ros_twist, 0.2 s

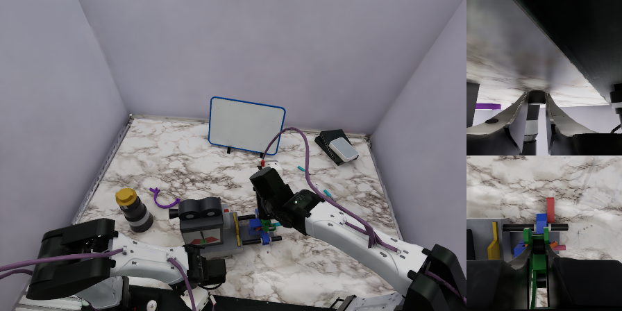R 277 -77 136, 62 16 -77, 25 -97 1, 15. L 110 197 10, 19 31 -93, -83 55 1, 21. Camera -77 5 810, 63 4 -78, 9 -100 3

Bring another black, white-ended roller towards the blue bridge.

right_twist: {linear: {x: 0.000, y: 0.000, z: 0.000}, angular: {x: 0.00, y: 0.00, z: 0.00}}
right_gripper: {position: 0.001}
left_twist: {linear: {x: -0.008, y: -0.009, z: 0.016}, angular: {x: -0.07, y: 0.04, z: 0.01}}
left_gripper: {position: 0.009}
